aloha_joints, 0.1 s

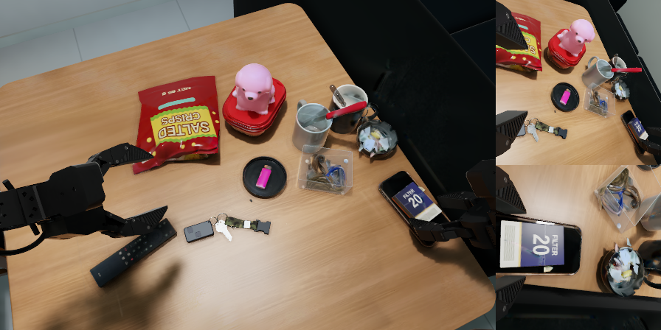R joints 50 -42 -41 -145 -55 67 5, 291 -369 31, 47 17 -86, 32 -95 0, 78. L joints -45 76 -40 -131 30 29 -48, 425 137 230, 33 -64 -69, -91 -1 -42, 78. Camera 163 61 777, 41 -12 -90, -29 -96 0
[-0.783, 1.333, -0.691, -2.284, 0.524, 0.512, -0.836, 0.72, 0.876, -0.731, -0.720, -2.525, -0.961, 1.165, 0.080, 0.72]

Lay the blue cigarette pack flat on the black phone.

[-0.783, 1.333, -0.691, -2.284, 0.524, 0.512, -0.836, 0.72, 0.854, -0.726, -0.783, -2.557, -1.026, 1.233, 0.068, 0.72]
